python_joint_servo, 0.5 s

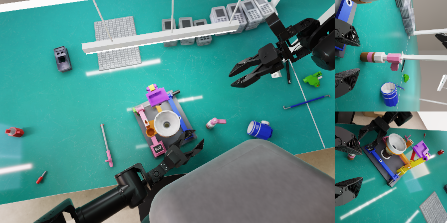R joints -59 -71 61 -98 -49 37 70, 413 -244 222, -8 74 -67, 90 -25 -37, 46. L joints -10 40 -75 -102 20 -10 11, 259 -103 45, 48 -84 -26, -87 -49 1, 45. Camera 168 51 861, 27 -6 -96, -21 -98 0
right.servo_j([-1.031, -1.244, 1.067, -1.714, -0.861, 0.652, 1.214])
right.gripper.move(0.046)
left.servo_j([-0.177, 0.696, -1.317, -1.779, 0.357, -0.170, 0.183])
left.gripper.move(0.045)

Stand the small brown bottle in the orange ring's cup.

right.servo_j([-1.028, -1.244, 1.064, -1.711, -0.857, 0.652, 1.217])
left.servo_j([-0.187, 0.685, -1.345, -1.928, 0.360, -0.038, 0.342])
left.gripper.move(0.046)
